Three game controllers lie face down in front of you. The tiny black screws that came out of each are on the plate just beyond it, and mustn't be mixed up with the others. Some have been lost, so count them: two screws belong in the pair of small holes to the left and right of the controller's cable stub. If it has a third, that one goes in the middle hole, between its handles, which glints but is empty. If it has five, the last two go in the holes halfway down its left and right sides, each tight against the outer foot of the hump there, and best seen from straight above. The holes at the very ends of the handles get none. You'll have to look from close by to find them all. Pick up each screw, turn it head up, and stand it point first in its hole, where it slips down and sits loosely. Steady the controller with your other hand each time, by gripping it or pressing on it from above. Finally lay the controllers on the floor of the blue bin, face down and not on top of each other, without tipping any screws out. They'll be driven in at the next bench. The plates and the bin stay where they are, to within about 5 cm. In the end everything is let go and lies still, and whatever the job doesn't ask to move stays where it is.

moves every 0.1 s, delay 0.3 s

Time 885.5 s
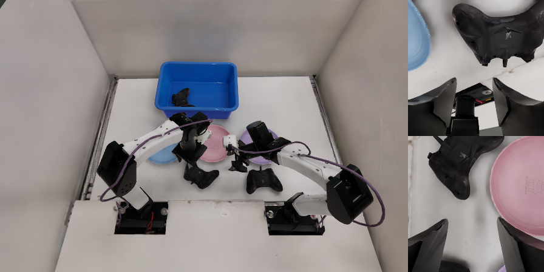C561 R523715342418558499499501600064 L481716341505600502579498439051

R484515479493482501500 L485493526497441502490
R495517483494490500500 L486494527497442502494
R500512484495494500500 L488495527497444501490
R501506485495495500500 L490495527497446500494
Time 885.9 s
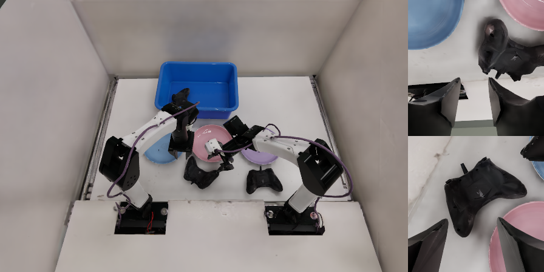C561 R506717338422551465457497590064 L476716348502600499599498488040

R501504485494496500500 L491496526497447498490
R501505484494496500500 L492497527498447497494
R501505484494496500500 L492499533499441496495
R501505484494496500500 L492503539500435495500
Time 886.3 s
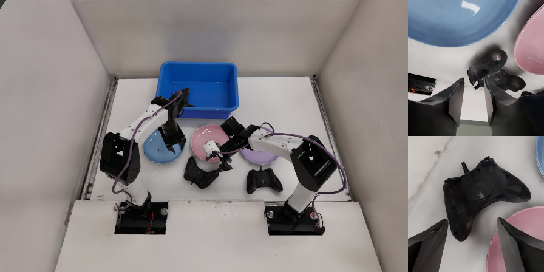C561 R505720338424551461453497588064 L470717356501600497591500542030

R502504485494496500500 L491509543500431494500
R503504488494497499500 L490515544501430493500
R503503492496499499500 L489522538500435493500
R502501495 L489525535500440493500
